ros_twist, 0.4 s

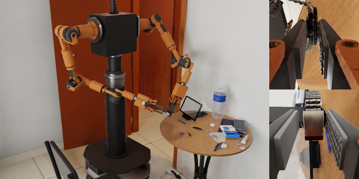R 405 71 114, 79 51 -34, -17 -36 -92, 28. L 449 117 114, -16 -38 -91, 34 85 -41, 11. Base. Camera 1561 -1242 898, -69 64 -34, 68 74 0

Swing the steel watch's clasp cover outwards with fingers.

right_twist: {linear: {x: -0.006, y: 0.008, z: 0.000}, angular: {x: 0.02, y: 0.05, z: 0.14}}
right_gripper: {position: 0.035}
left_twist: {linear: {x: 0.000, y: 0.000, z: 0.000}, angular: {x: 0.00, y: 0.00, z: 0.00}}
left_gripper: {position: 0.004}
cmd_vel: {linear: {x: 0.000, y: 0.000}, angular: {z: 0.000}}
